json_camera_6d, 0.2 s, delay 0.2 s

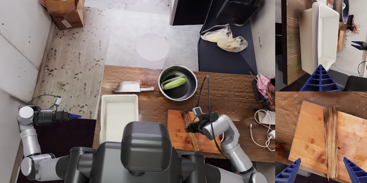R 324 207 1165, -15 11 98, 97 -18 17, 86. L -339 146 1167, 84 0 54, 50 -35 -79, 0. Camera 1335, 0 -33 -94
{"right": {"position": [0.324, 0.207, 1.165], "rotation": [-0.196, -0.977, 0.079, 0.969, -0.181, 0.169], "gripper": 0.086}, "left": {"position": [-0.339, 0.146, 1.167], "rotation": [-0.187, -0.937, 0.294, 0.502, -0.348, -0.792], "gripper": 0.000}}

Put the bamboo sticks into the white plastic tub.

{"right": {"position": [0.339, 0.211, 1.164], "rotation": [-0.227, -0.971, 0.079, 0.969, -0.218, 0.113], "gripper": 0.088}, "left": {"position": [-0.339, 0.146, 1.167], "rotation": [-0.185, -0.938, 0.293, 0.502, -0.347, -0.792], "gripper": 0.000}}
